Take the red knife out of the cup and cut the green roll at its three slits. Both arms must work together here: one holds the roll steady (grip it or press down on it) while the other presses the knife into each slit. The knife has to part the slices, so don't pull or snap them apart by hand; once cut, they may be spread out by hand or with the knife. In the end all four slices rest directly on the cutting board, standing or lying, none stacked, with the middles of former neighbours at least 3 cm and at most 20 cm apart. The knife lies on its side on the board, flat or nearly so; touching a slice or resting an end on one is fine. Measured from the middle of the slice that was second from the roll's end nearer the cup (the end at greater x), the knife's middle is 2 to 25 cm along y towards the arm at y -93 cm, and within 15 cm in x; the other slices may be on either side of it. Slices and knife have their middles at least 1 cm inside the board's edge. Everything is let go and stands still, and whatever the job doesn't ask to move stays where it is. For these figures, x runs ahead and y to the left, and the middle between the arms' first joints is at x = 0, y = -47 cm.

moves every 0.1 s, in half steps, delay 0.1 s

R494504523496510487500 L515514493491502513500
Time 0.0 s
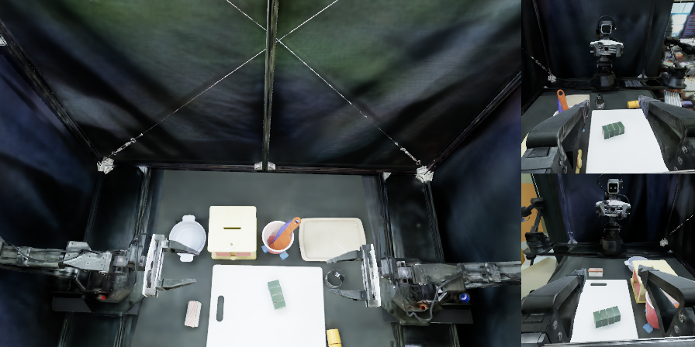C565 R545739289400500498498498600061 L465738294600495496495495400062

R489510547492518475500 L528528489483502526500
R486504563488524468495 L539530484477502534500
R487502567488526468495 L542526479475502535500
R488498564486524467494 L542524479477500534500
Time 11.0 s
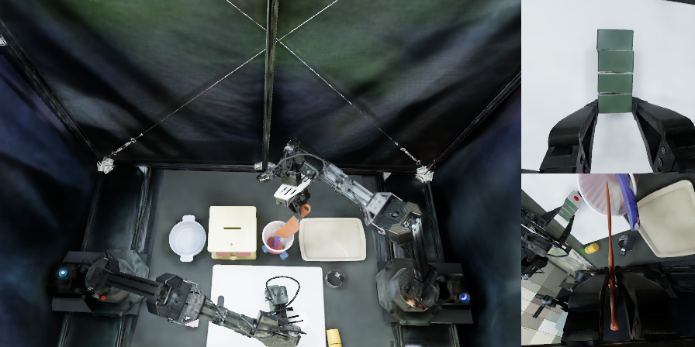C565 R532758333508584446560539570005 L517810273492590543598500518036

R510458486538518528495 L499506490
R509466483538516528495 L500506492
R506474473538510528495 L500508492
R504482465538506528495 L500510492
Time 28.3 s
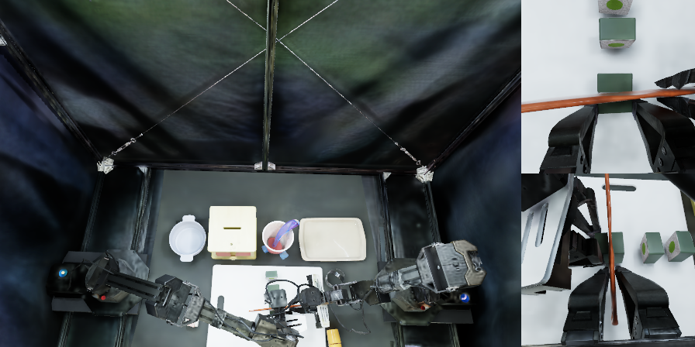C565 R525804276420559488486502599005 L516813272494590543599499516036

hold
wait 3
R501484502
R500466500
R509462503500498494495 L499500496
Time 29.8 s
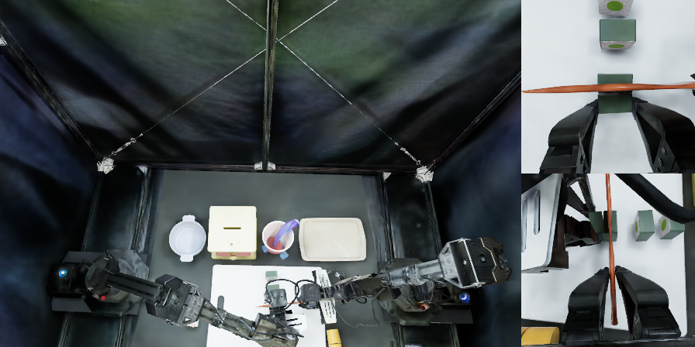C565 R533802279435575490488503599005 L516813272493590543599500516036

R489480493502494506495
R489480493502494506495
R487480491500496506495
R487480491498496507495
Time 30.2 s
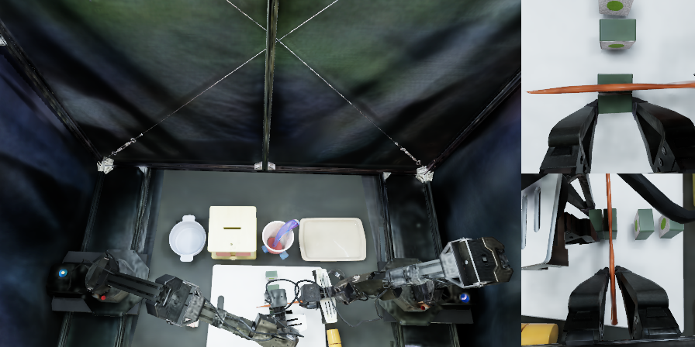C565 R533801280435575490486502599005 L516813272493590543599500516036

R489484493498498507495
R494488494
R495492497
R497496497
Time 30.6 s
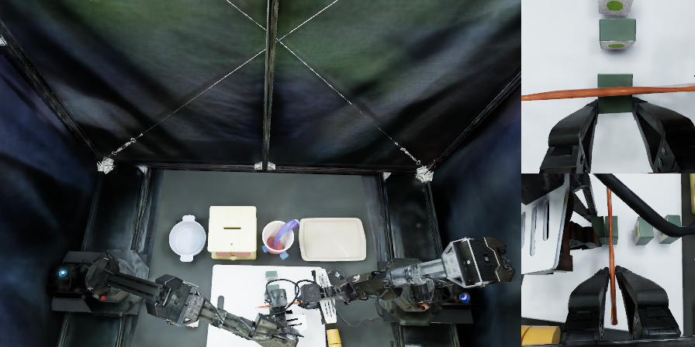C565 R532799279433574489486502599005 L516813272493590543599500516036

hold
hold
hold
hold
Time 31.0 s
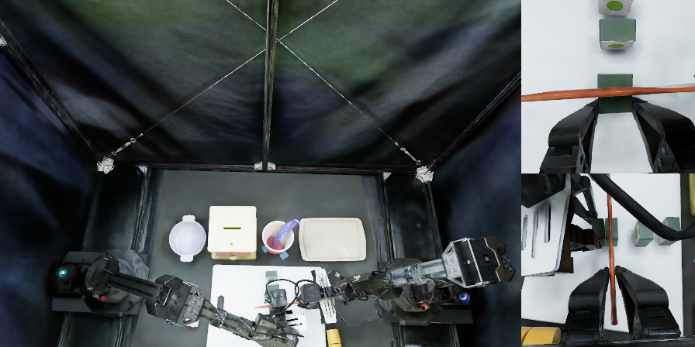C565 R531799279433573489486502599005 L516813272493590543599500516036

hold
hold
R504506493
R509514489
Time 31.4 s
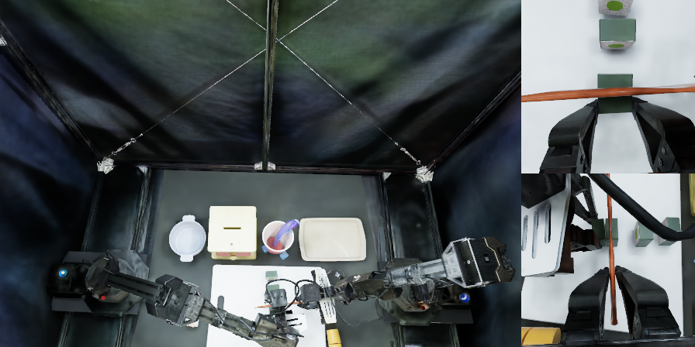C565 R531799279433573488485502599005 L516813272493590543599500516036

R512520490
R515528495
R512530498498506494495
R506530500498506494495
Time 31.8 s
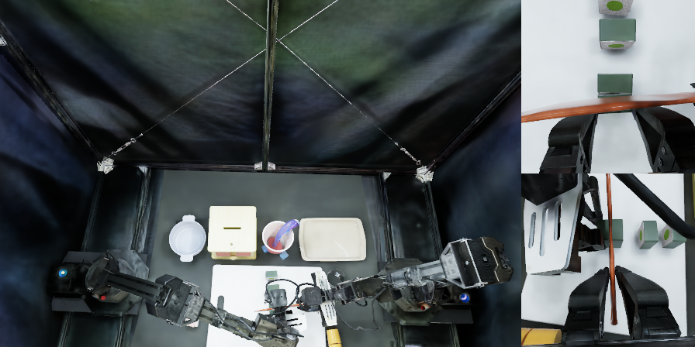C565 R531800277431572489484501599005 L516813272493590543599500516036

R501526496498504494495
R495520491
R490514488
R488514487
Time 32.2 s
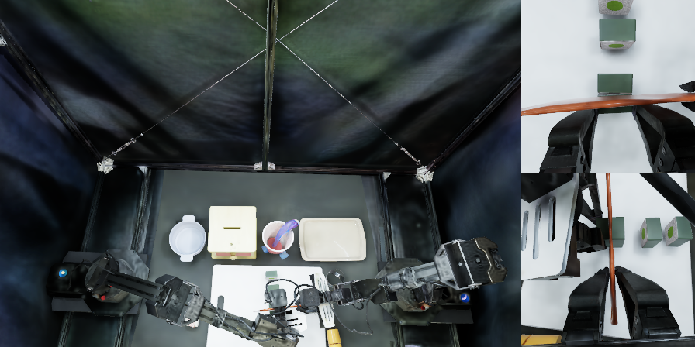C565 R530802276431572489486501599005 L516813272493590543599500516036

R488518495
R489518499
R489514504 L501500504
R488514508 L504498507
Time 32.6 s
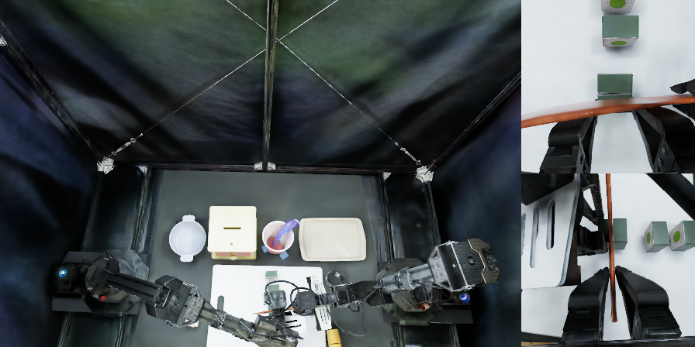C565 R528804275432573489484501599005 L516813271493590543599500516036

R485512513 L504500507
R482512518 L504500507
R485508519 L504498507
R486504517498506501495 L503498510
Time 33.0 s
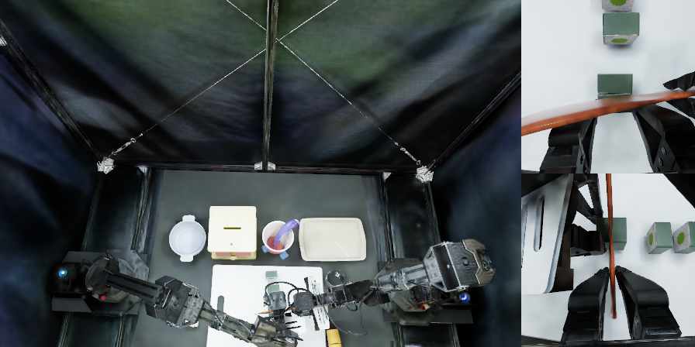C565 R526805276433573488484501599005 L516813270493590543599500516036

R497506511 L503500510
R500506506 L501500510
R502506506 L500500508
R502508506 L500500508
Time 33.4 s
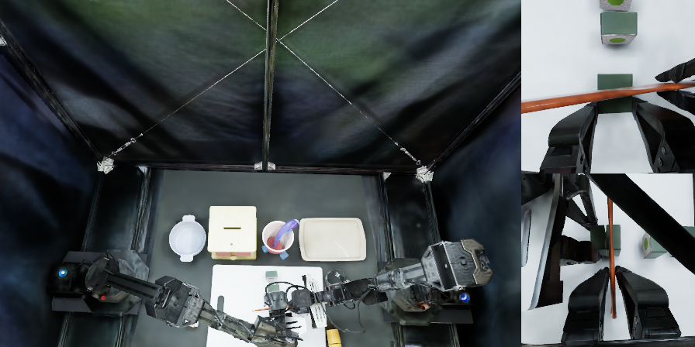C565 R525805276432573489485501599005 L516813270494590543599499515036

R501504504 L500500508
R501504504 L500500508
L500500508
L500500506
L500500506
L500500506
L500500506
L500500506
L500498506
L500500506
L500500506
L499498504
hold
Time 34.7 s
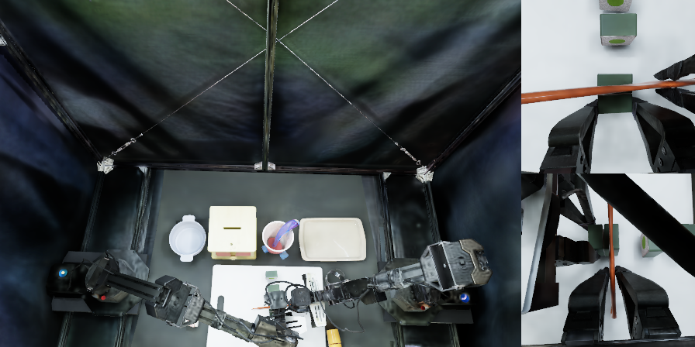C565 R525805277432573489486502599005 L516813271494590543599500516036

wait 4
R502486499
R501470498
R506462500502498493495
R506458500503498489495 L500500494
R508464500504496484495 L498500486
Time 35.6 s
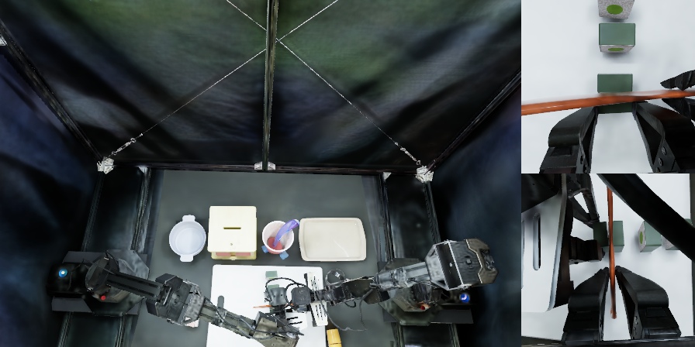C565 R528803278438578492488501599005 L517813273493590543599499517036

R510472497500496481495 L498500486
R507478496497500482495 L498500486
R507480496499500484495 L498500486
R506478500502500485495 L499500490
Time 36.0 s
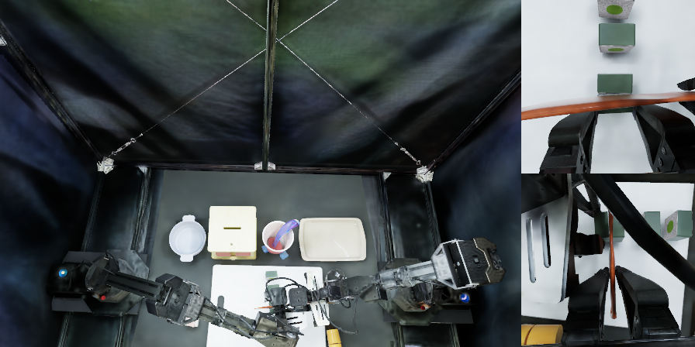C565 R531802278450586491486501599005 L517813273493590543599499517036

R507480502501500483495 L499500490
R499478502501500491495 L499500490
R494480500 L500500492
R489482499 L498500494
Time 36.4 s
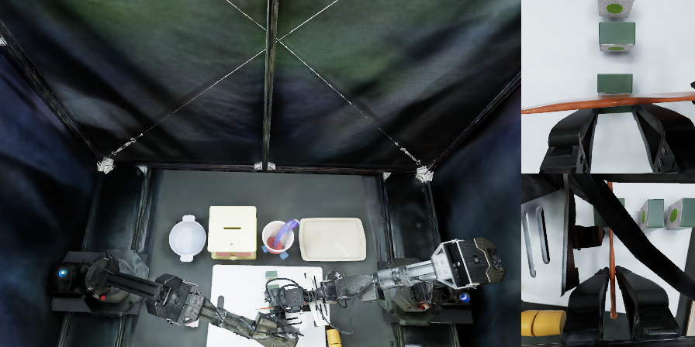C565 R533802278459591492486502599005 L516813272493590543599500516036

R489484499500498506495
R489484499500498506495
R489484499500498506495
R491486499500500506495
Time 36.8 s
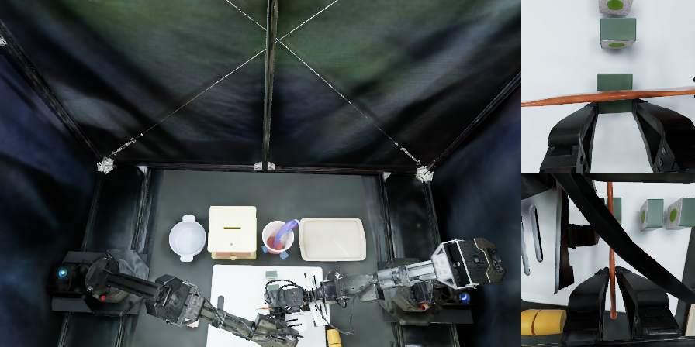C565 R533801278458590492486502599005 L516813272493590543599500516036

R491490499
R496492499
R498496499
hold
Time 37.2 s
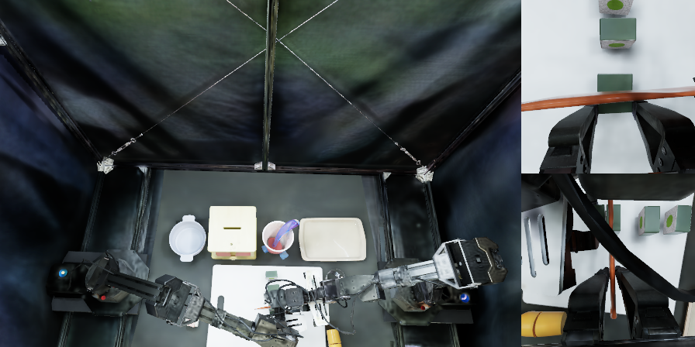C565 R532800278456589492485501599005 L516813272493590543599500516036

hold
hold
hold
hold
